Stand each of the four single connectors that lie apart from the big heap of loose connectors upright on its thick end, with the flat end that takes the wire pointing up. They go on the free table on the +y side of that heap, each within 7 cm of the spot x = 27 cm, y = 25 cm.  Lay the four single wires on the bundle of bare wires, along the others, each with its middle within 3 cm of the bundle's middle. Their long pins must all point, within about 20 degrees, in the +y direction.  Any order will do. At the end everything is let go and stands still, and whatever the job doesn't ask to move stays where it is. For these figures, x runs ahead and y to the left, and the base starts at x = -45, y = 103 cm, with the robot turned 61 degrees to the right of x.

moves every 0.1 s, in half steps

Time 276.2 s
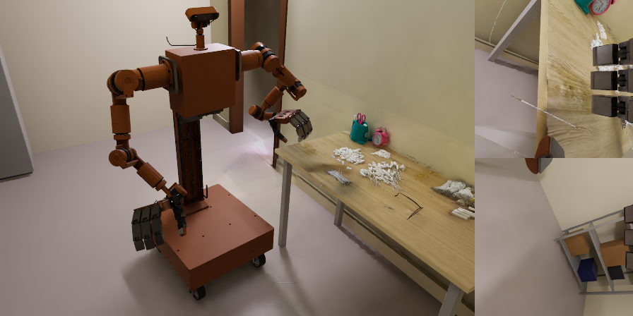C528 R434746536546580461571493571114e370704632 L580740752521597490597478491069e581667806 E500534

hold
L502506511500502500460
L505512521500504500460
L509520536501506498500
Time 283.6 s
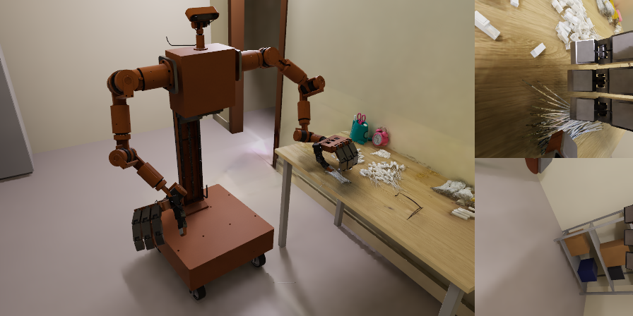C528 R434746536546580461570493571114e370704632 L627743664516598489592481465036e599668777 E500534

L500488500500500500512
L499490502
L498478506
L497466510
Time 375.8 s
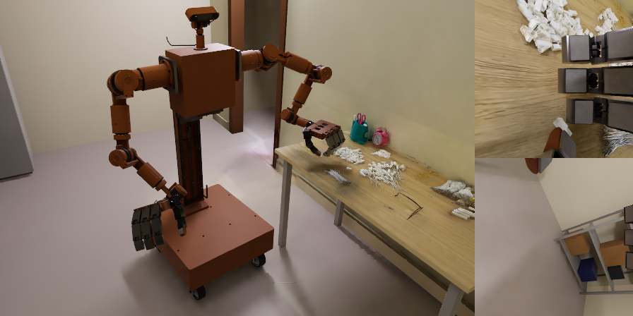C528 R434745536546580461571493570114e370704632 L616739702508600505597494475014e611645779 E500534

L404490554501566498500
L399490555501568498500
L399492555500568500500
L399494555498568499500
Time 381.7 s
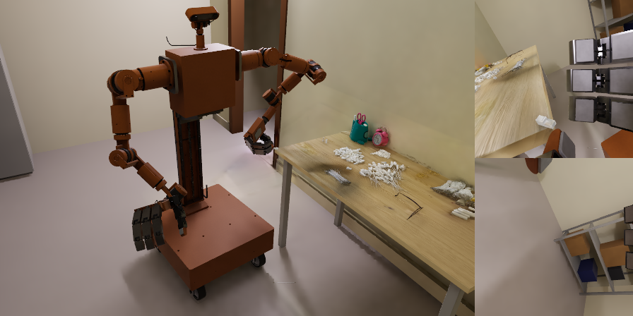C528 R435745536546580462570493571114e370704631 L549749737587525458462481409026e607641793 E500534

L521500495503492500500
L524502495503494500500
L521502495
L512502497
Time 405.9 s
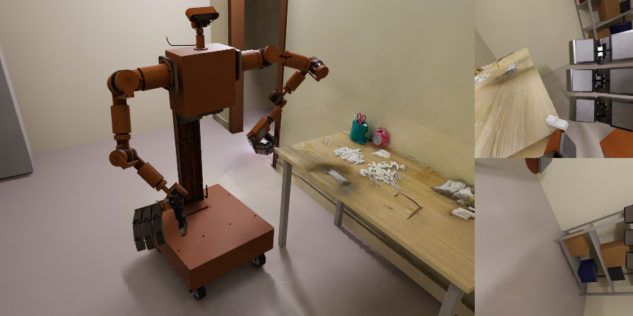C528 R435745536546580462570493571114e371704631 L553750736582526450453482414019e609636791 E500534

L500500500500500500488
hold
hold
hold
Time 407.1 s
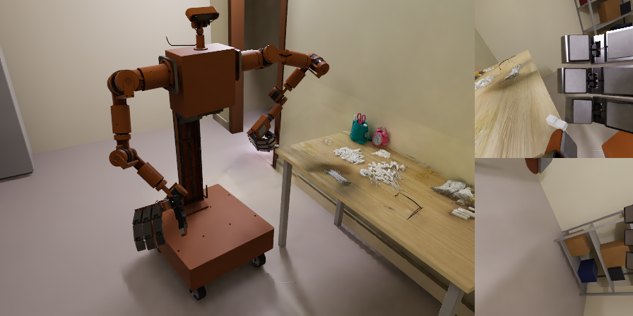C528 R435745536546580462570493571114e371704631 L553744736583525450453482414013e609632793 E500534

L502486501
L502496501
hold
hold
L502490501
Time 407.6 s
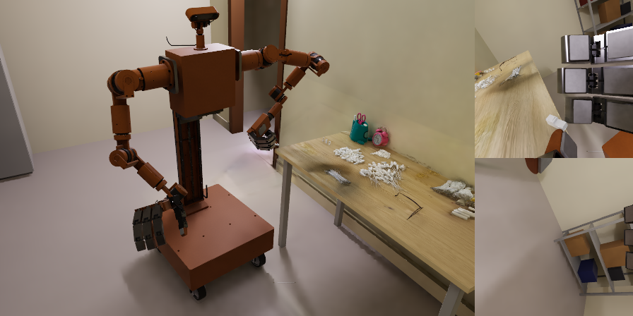C528 R435745536546580462570493571114e371704631 L554743736583525450453482414013e609630793 E500534

L503478500
L529476501492486514500
L555480506484474528500
L587476506473462540500
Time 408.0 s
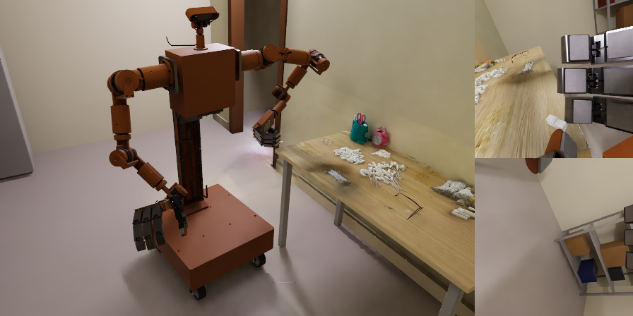C528 R435745536546580462570493571114e371704631 L562738737585535459469469410013e610628793 E500534

L609472507466452550500
L616472510463446555500
L617472513464446556500
L619478513464444556500
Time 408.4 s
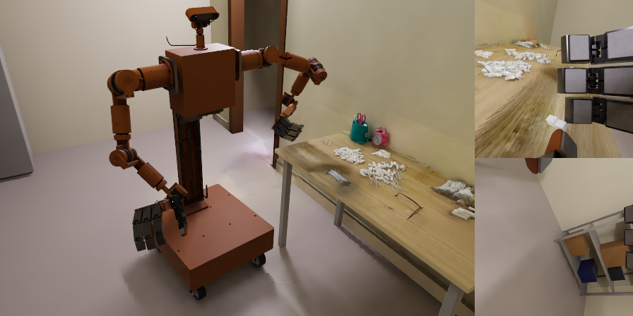C528 R435745536546580462570493571114e371704631 L587733739577561479522445420013e609640790 E500534

L619482513464444556500
L619488513464444556500
L622490512464444556500
L624496513464444556500
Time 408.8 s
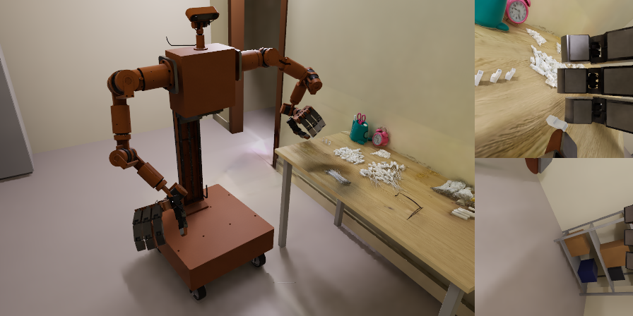C528 R435745536546580462570493571114e371704631 L612731741550586486573450453013e604653789 E500534

L625500515466442554500
L623502515467442553500
L621504517468444551500
L601508514474454543500
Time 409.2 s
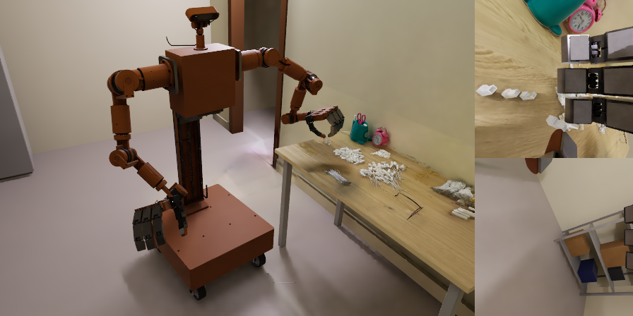C528 R435745536546580462570493571114e371704631 L636732744520596478598479497013e602656789 E500534

L585508512481462533500
L548526505489478522500
L522542504496490509500
L503538500
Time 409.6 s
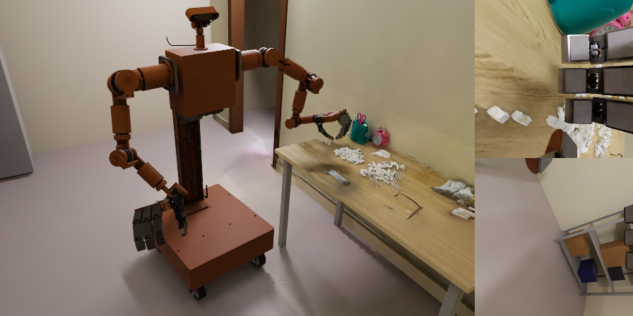C528 R435745536546580462570493571114e371704631 L645737745510596472599493512013e601658789 E500534

L500528500
L500514500
hold
hold
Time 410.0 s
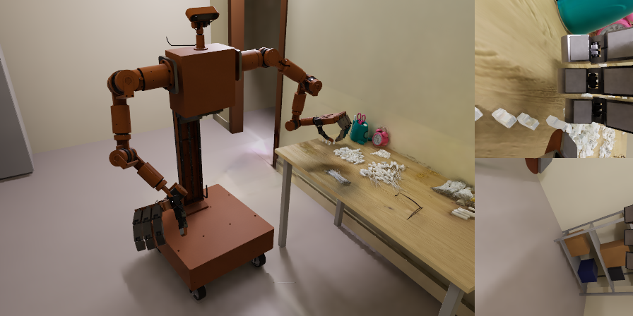C528 R435745536546580462570493571114e371704631 L645739745510596472599493512013e600661788 E500534

hold
L496506499
L493512500
L491516499501498498500
L493516500
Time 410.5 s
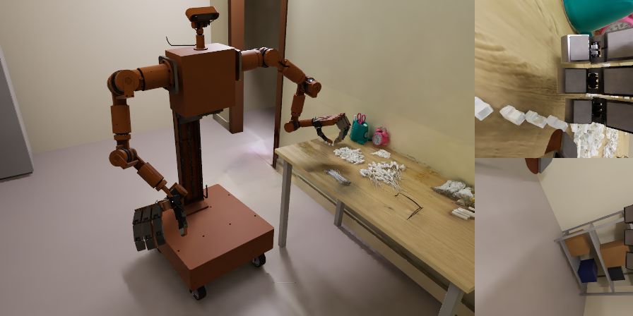C528 R435745536546580462570493571114e371704631 L644742744511596473599492512013e599663788 E500534

L496514499
L500512500
L500506500
hold
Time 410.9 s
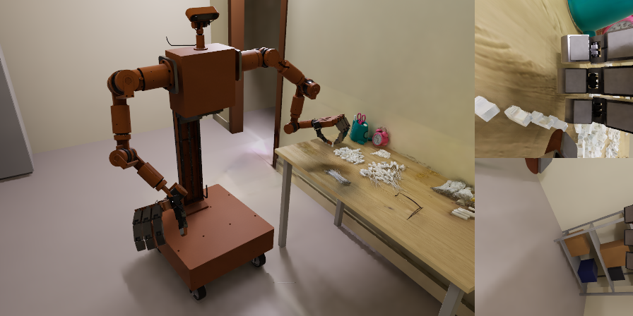C528 R435745536546580462570493571114e371704631 L644744744511596473599492513013e597665787 E500534

hold
hold
L500500500500500500514
L500500500500500500514
hold
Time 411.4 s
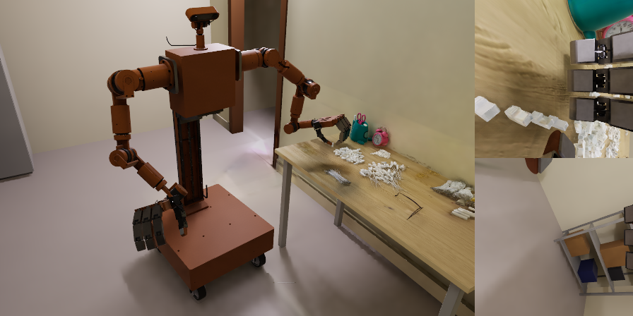C528 R435745536546580462570493571114e371704631 L644744744511596473599492513027e597665787 E500534

hold
hold
hold
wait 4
L498488499
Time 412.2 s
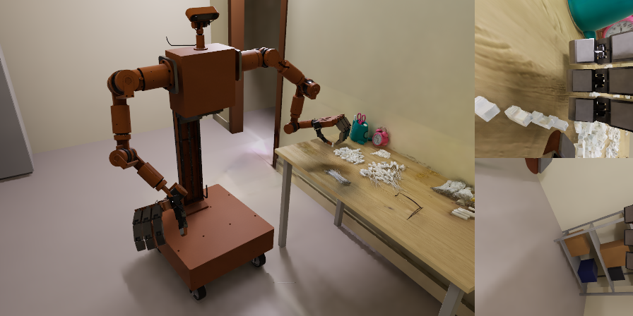C528 R435745536546580462570493571114e371704631 L644744745511596473599492513026e598664787 E500534

L496478499
L497460500
L503444500
L488432499
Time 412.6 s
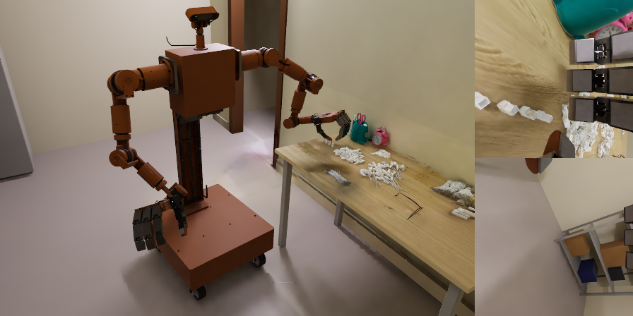C528 R435745536546580462570493571114e371704631 L642735745511596474599492513026e602656790 E500534

L476424500
L451426499
L434428499
L440442498
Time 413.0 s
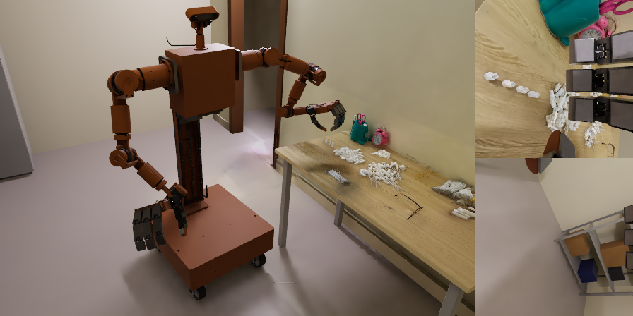C528 R435745536546580462570493571114e371704631 L632720745511596473599492513026e605645793 E500534

L452454498
L468470499
L478480499
L493490500
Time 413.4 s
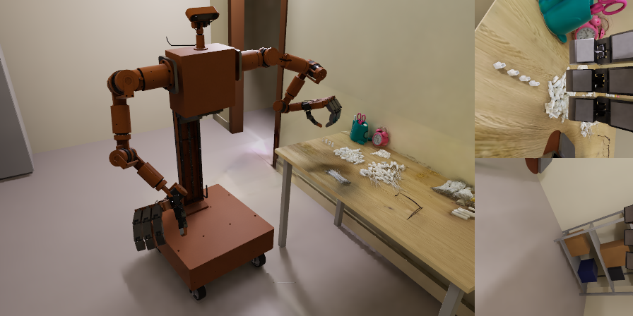C528 R435745536546580462570493571114e371704631 L626715745511596473599492513026e606642794 E500534

hold
hold
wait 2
L488494499
L478488499
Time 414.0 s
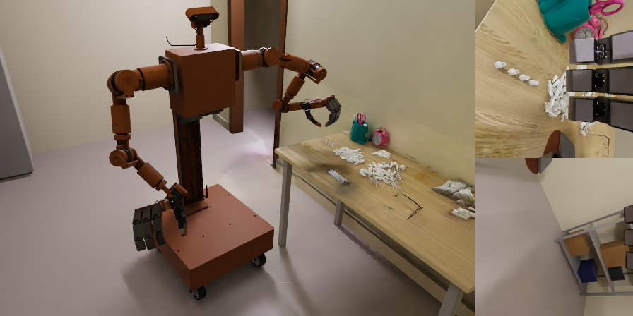C528 R435745536546580462570493571114e371704631 L625713744511596473599492513026e606641794 E500534

L453476500
L433466501502502501500
L407478502506508502500
L392494503509512501500e483524517
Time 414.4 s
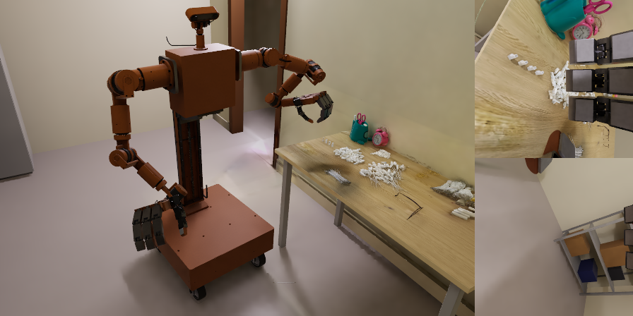C528 R435745536546580462570493571114e370704631 L610708745512596477599490510026e605643795 E500534

L379502504511514505500e475532524
L378506505513514507500
L376508504513514507500
L376508504514514505500
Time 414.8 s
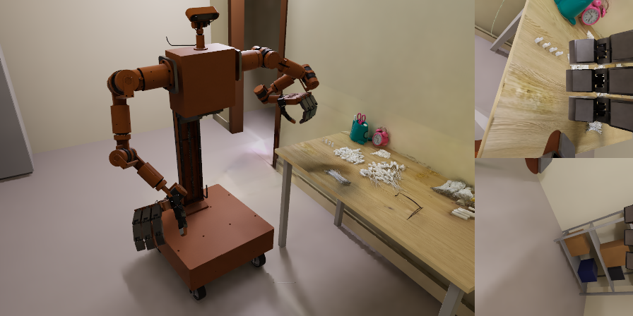C528 R435745536546580462570493571114e370704631 L585710746508599486600492499026e600651798 E500534

L385506506512514504500
L390506505509512504500e457534533
L413504504509510504500e461524531
L432502505508508503500
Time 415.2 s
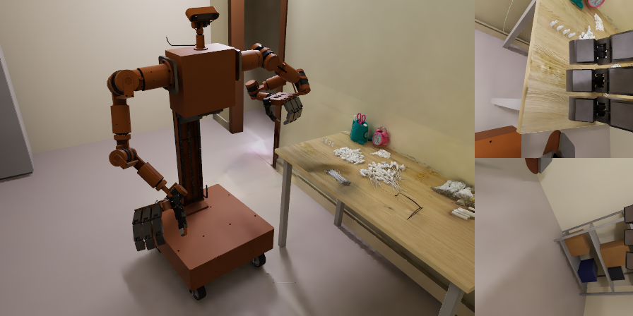C528 R435745536546580462570493571114e370704631 L564711747505600493599495490026e592658803 E500534

L454502502506504502500
L470502500
L487502501
L496500499
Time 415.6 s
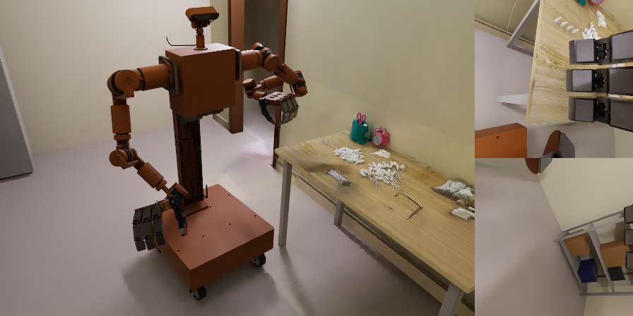C528 R435745536546580462570493571114e371704631 L559711747504600495599496489026e589661805 E500534

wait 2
B498500505
B496500511
B495499516
B494500519
B493500521
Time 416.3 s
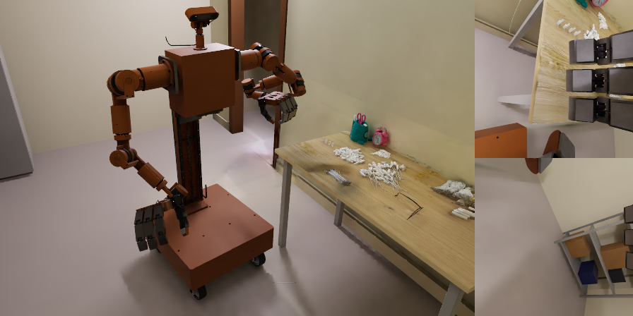C528 R437745537547580462569493572114e371704630 L558711750504600495600496491026e587661807 E500534

B493500523
B492500523
B492500523
B492500523
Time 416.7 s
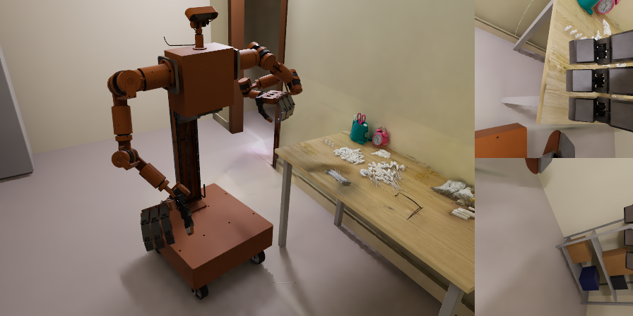C528 R443745538548580464566493575114e373704629 L555711755504600495600496495026e582661814 E500534

B492500523
B493500523
B493500523
B493500523
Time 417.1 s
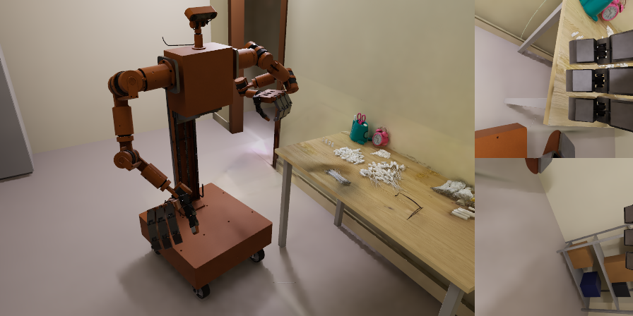C528 R448745539550580466563493577114e375704627 L551711760504600495600496499026e576661820 E500534

B492500524
B492500524
B492500524
B492501524
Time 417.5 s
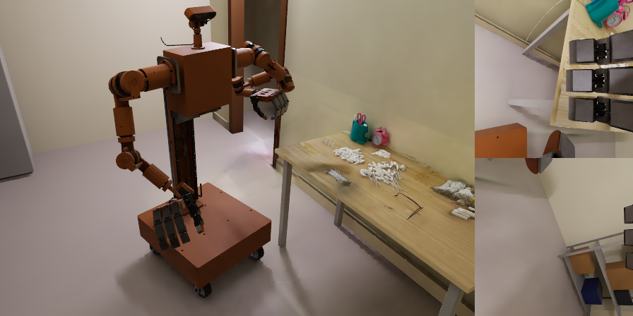C528 R454745540551580468560493580114e377704625 L548711766504600496600496503026e570661827 E500534

B493501523
B493501523
B493500523
B492500523
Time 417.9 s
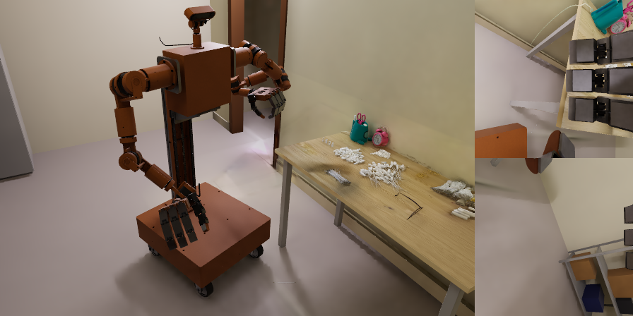C528 R459745542552580470557493582114e379704624 L544711771505600496600496507026e564661832 E500534

B492500523
B494500518
B496501512
B498501507
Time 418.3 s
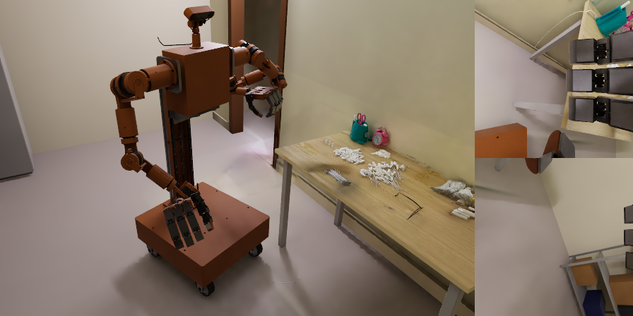C528 R464745543553580472554493584114e381704622 L541711775505600496599496510026e559661837 E500534

hold
hold
hold
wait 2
R501502499e500500500
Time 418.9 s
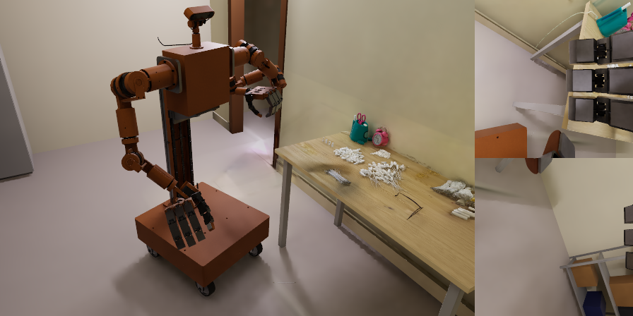C528 R465746543553580472554493584114e381704622 L541711775505600496599496511026e558661838 E500534

R509504498501498501500e501500499
R518506500505496503500e500500497
R528512499507494505500e502500496
R537514496508490503500e507500493
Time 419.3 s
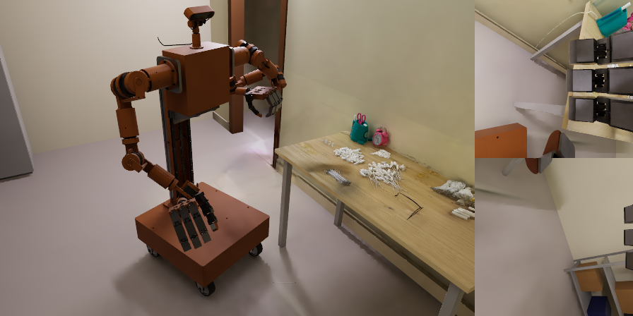C528 R470747543553582478550491586114e382704622 L541711775505600496599496511026e558661838 E500534

R546516497510488505500e509498492
R552520499511488509500e510498491
R561520502514484509500e512498489
R566522505514482509500e511498488
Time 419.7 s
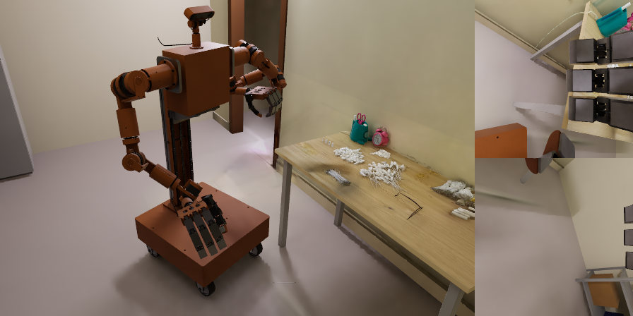C528 R481752544549587491542486590114e384704620 L541711775505600496599496511026e558661838 E500534

R572522508515480511500e515498487
R576520513515478511500e515498487
R578518519515476511500e516496485
R579516526513474512500e515496484
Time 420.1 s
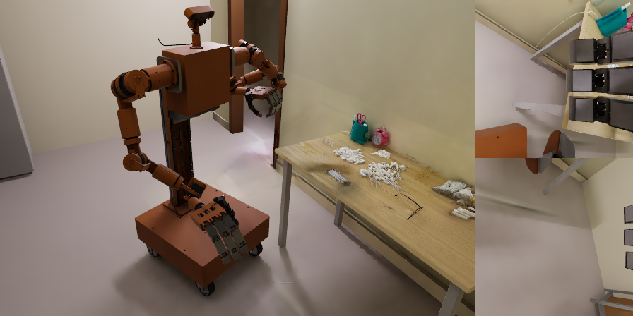C528 R497756547542591508527479594114e387703617 L541711775505600496599496511026e558661838 E500534

R582514532515472514500e517496483
R580510539515470514500e517496483
R578504546512466513500e517494483
R574502550510464515500e518494481
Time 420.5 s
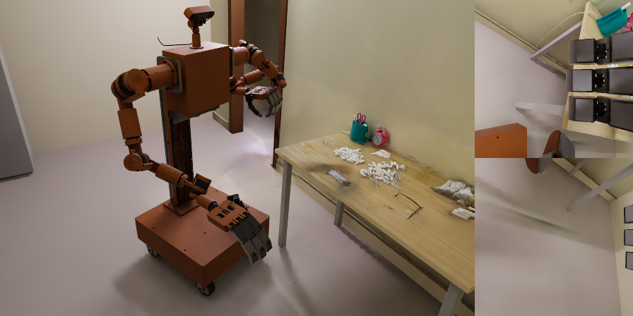C528 R514758556528593526508471595114e391702613 L541711775505600496599496511026e558661838 E500534

R571498555510464515500e520494480
R563492562509462513500e521492481
R557488567508460515500e519492483
R547486568505460514500e520492480
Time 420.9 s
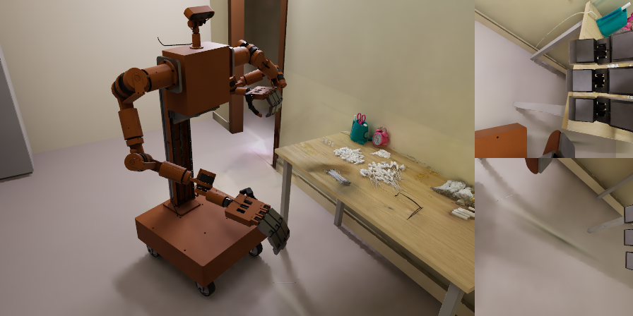C528 R526757570509593536484465592114e395701609 L541711775505600496599496511026e558661838 E500534

R541478570504460513500e520490480
R529478571502458514500e520490480
R521474572504458513500e520490480
R510474569499458514500e519490483
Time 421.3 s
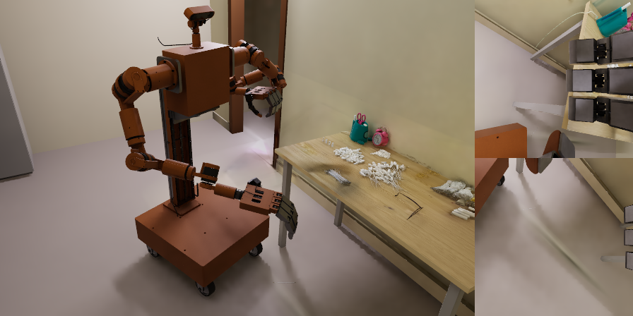C528 R532752585488592537460461583114e399699605 L541711775505600496599496511026e558661838 E500534

R502474565497458511500e518490481
R494472562497458511500e518488481
R485468561497458511500e517488483
R477470553494458511500e517488483
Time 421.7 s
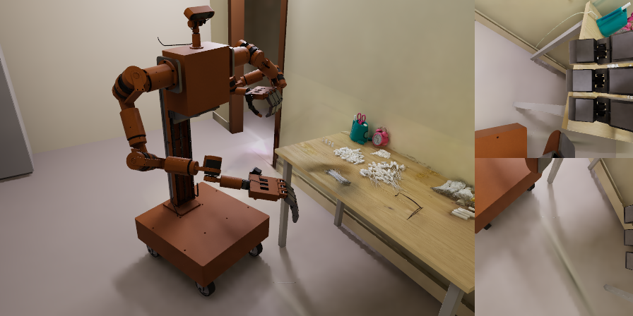C528 R530746598470591527440459569114e402696602 L541711775505600496599496511026e558661838 E500534

R472472547492460509500e515488484
R467472541492464509500e514490485
R463474536492464509500e514490485
R460476527491464508500e514488485
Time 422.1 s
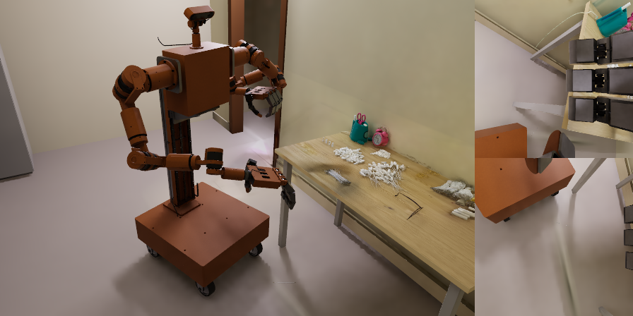C528 R522741606458590511426459552114e405694598 L541711775505600496599496511026e558661838 E500534

R459476523491466508500e513490488
R459478518491470508500e512490489
R460482512493472507500e511490488
R463484509491474505500e509492489
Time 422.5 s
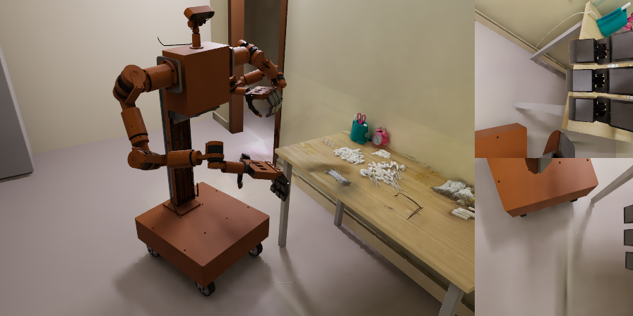C528 R514737610452588496418457538114e408692596 L541711775505600496599496511026e558661838 E500534

R467484505493478504500e508492491
R470486503494482505500e507494493
R473488500494484505500e507494493
R479492500496488504500e504496496
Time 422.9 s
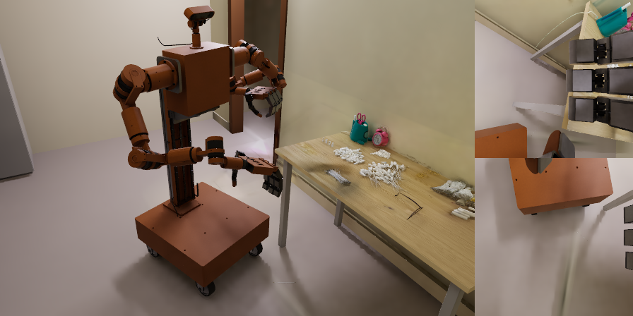C528 R507734611451586485415456528114e409691595 L541711775505600496599496511026e558661838 E500534

R484494501497492503500e502498496
R493496501e500498497
Re500500500
hold
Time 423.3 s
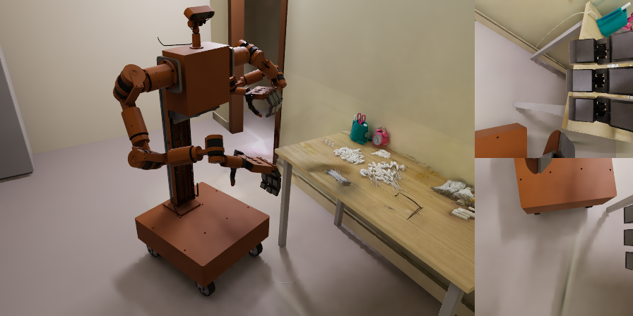C528 R506733611451585483414456527114e409691594 L541711775505600496599496511026e559660838 E500534

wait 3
L508494509
L516490518
L528482531
L536476540
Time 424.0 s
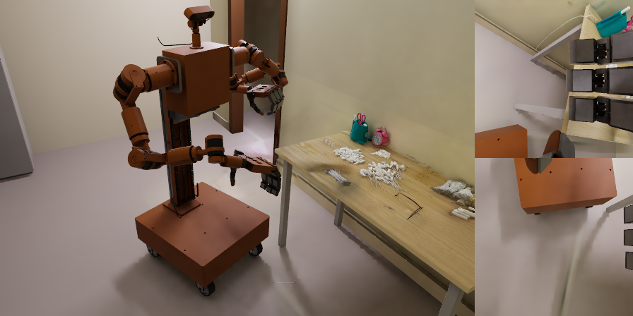C528 R506733611451585483414456527114e409691594 L544709780504600496599496510026e561656839 E500534

L529482533
L519488521
L508494509e502478509
Le500486508
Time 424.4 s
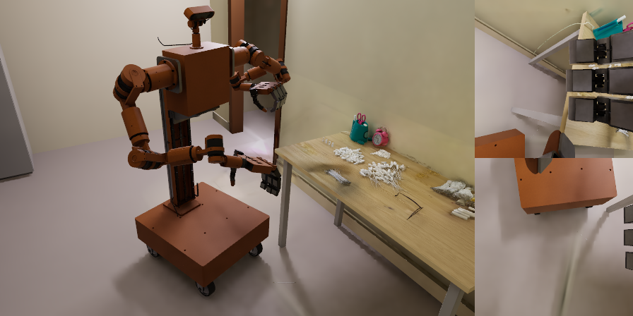C528 R506733611451585483414456527114e409691594 L548706784505600496599495511026e564651840 E500534

hold
hold
hold
R500516500e500514500 L500514500e503512500
R500528500e500528500 L500528500e503526500
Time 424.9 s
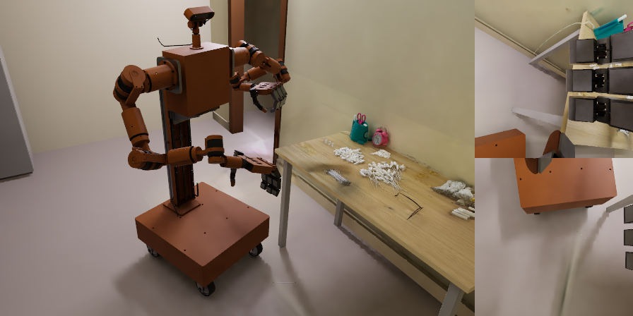C528 R506734611451586483414456527114e409692594 L548708784505600496599495510026e564652840 E500534

R499536499e500536500 L500536500e503534500
R500536500e500536500 L500536500e503534500
R500536500e501536499 L500536500e503534500
R500536500e501536499 L500536500e503534500
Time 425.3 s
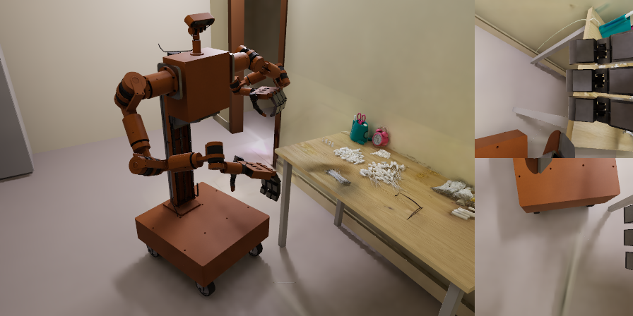C528 R506741611451585483414456527114e409699594 L548715784505600496599496510026e564659840 E500534

R500536500e500536500 L500536500e501534499
R500536500e500536500 L500536500e501534499
R500536500e501536499 L500536500e503534500
R500536500e501536499 L500536500e503534500
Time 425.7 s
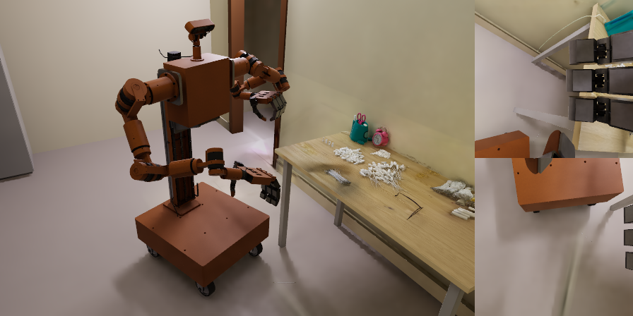C528 R506748611451585483414456527114e409706594 L548722784505600496599496511026e564666840 E500534

R500536500e501536499 L500536500e503534500
R501536499e501536499 L500536500e503534500
R500536500e500536500 L500536500e501534499
R500536500e500536500 L500536500e501534499
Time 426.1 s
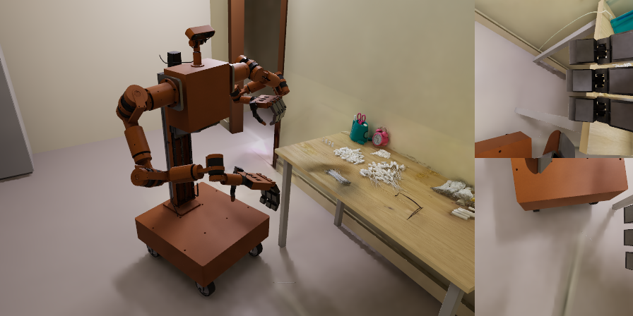C528 R506755611451585483414456527114e409713594 L548729784505600496599496511026e564673840 E500534

R500536500e500536500 L500536500e501534499
R500536500e500536500 L500536500e503534500
R500536500e501536501 L500536500e503534500
R500536500e501536501 L500536500e503534500
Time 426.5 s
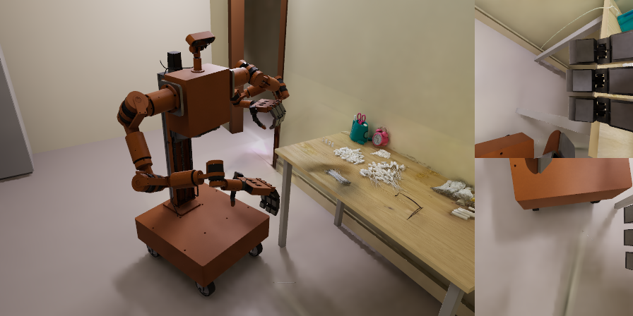C528 R506762611451585483414456527114e409720594 L548736784505600496599496511026e564680840 E500534

R500536500e500536500 L500534500e504534499
R500536500e501536499 L500534500e504534499
R500536500e500536500 L500536500e503534500
R500536500e500536500 L500536500e503534500
